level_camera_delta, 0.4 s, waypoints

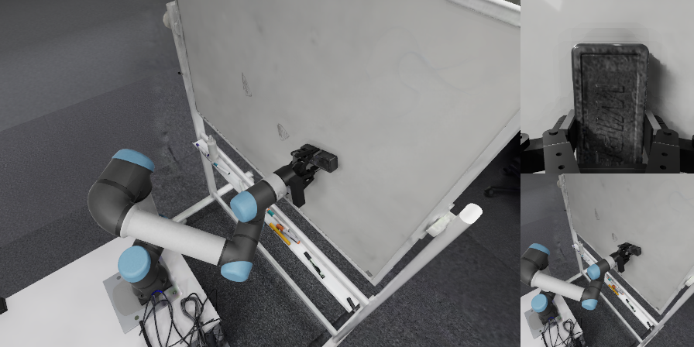R 172 714 606, 77 3 63, 18 94 -28, 46. Camera 1300, 0 79 61, 100 0 0

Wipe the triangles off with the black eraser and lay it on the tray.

R487509519500500500460
